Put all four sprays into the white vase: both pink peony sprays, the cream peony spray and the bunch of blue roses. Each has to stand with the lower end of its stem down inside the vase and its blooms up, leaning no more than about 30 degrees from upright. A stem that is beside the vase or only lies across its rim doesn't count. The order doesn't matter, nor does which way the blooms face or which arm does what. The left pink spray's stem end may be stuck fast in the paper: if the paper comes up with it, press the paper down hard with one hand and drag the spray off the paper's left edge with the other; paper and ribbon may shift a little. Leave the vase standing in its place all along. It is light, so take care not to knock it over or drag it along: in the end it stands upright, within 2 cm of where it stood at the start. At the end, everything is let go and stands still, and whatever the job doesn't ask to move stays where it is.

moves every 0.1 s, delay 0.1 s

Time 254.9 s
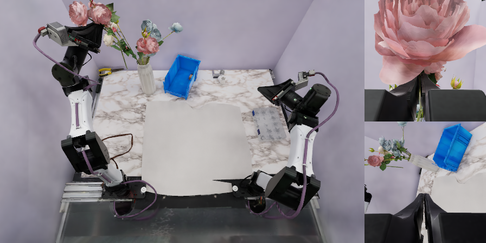C561 R580659377447509584548585521000 L433600399547438562581502441000

R502493503506500498500 L513512503498504507500
R501494502505500498500 L511511503498503506500
R501496502503500498500 L506509503499502505500
L502507504499500503500
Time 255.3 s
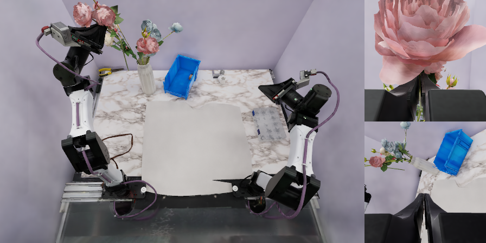C561 R581657378447506585549584525000 L437601398553441561578505437000

L499505504
L498502503
L498501502
L498501501
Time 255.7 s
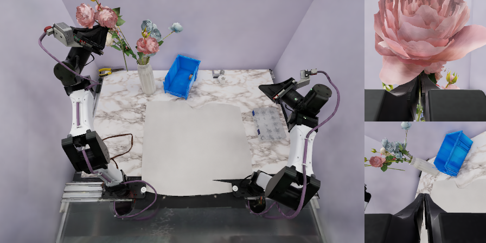C561 R581657378447506585549583525000 L437602399554442561578507438000

L498501501
L499501501
hold
hold
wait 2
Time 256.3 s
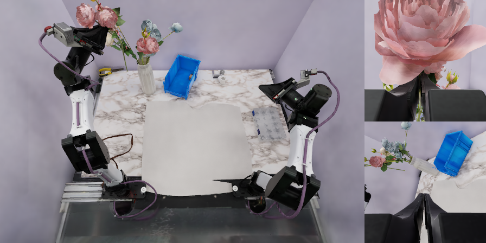C561 R581657378447506585549583525000 L437602399554442561578507438000

hold
hold
hold
hold
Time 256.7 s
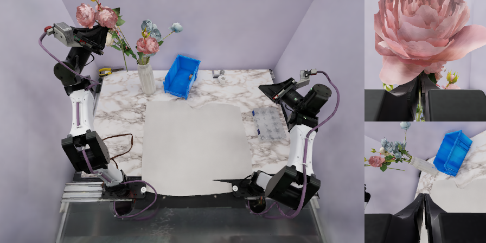C561 R581657378447506585549583525000 L437603399554442561578506438000

hold
hold
L492497502500501496500
R500498500 L485494505499502492500
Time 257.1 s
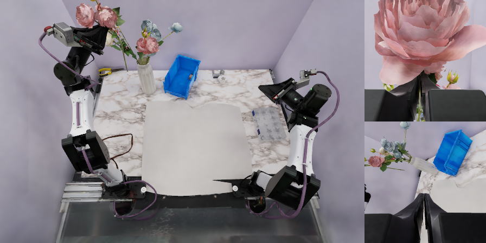C561 R581657378447506585549584524000 L436602399553442562578506438000

L478490507499503488500
L473487508500503486500
L471480504501503485500
L473475500503504486500
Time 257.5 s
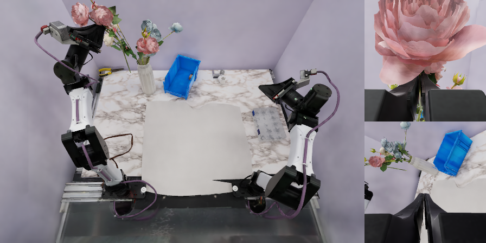C561 R581657378447506585549583525000 L430604404547439564577493437000

L478472503504504486500
L482474510504504486500
L494481520503504489500
L504487528502503492500
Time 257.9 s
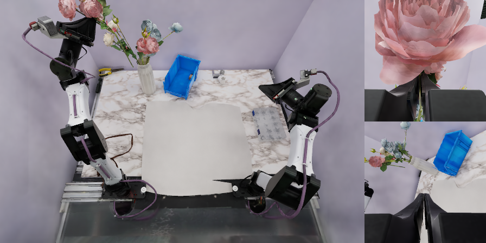C561 R581657378447506585549583525000 L424599408539432562575484436000

L511490528502502495500
L517492527501502498500
L511492516
L503492507
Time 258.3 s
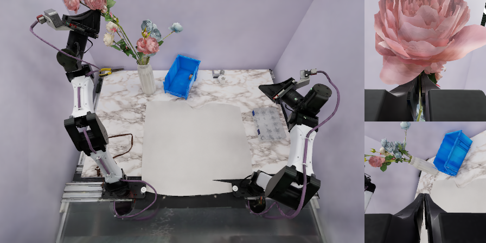C561 R581657378447506585549583525000 L428598418538431562572480433000

L499492500
L500491497503499501500
L500491496503499502500
L500491496503499502500
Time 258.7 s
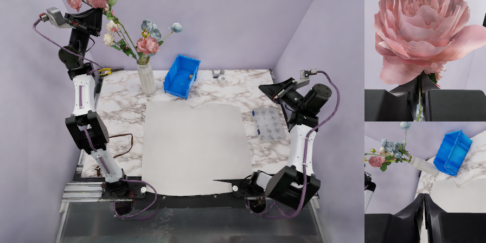C561 R581657378447506585549583525000 L428598418537431562572479434000

L500492496503500502500
L501496498
hold
L501503502
